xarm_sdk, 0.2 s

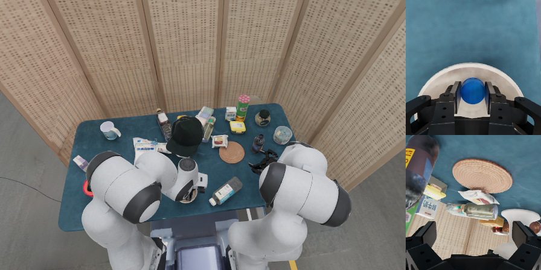R 440 -309 158, 67 51 -53, -70 68 -24, 85. L 281 34 50, 0 0 -100, -100 6 0, 27. Camera -159 -26 1237, 57 0 -82, 1 -100 1
right.set_servo_cartesian([439.8, -309.3, 158.0, -156.1, 54.3, -114.2])
right.set_gripper_position(845)
left.set_servo_cartesian([280.8, 34.3, 49.6, 179.8, 0.1, -93.3])
left.set_gripper_position(274)

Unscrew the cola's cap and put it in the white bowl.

right.set_servo_cartesian([419.8, -294.5, 153.7, -157.0, 44.0, -104.4])
right.set_gripper_position(850)
left.set_servo_cartesian([282.4, 32.5, 49.7, 180.2, 0.3, -93.2])
left.set_gripper_position(393)
